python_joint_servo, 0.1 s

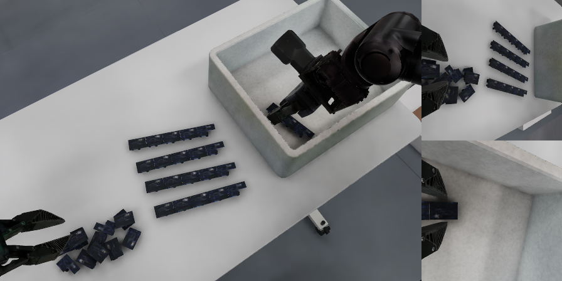R joints -47 -63 59 -92 -86 50 -19, 494 -344 37, 41 9 -91, 23 -97 1, 37. L joints -35 42 -34 -75 8 5 -77, 481 184 100, -1 -73 -68, -100 1 0, 32. Camera 172 55 834, 38 -25 -89, -55 -84 0
right.servo_j([-0.820, -1.093, 1.033, -1.598, -1.509, 0.876, -0.332])
right.gripper.move(0.037)
left.servo_j([-0.616, 0.740, -0.601, -1.310, 0.143, 0.082, -1.347])
left.gripper.move(0.032)

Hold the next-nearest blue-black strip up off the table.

right.servo_j([-0.850, -1.121, 1.009, -1.639, -1.564, 0.924, -0.367])
right.gripper.move(0.038)
left.servo_j([-0.614, 0.734, -0.608, -1.332, 0.139, 0.096, -1.342])
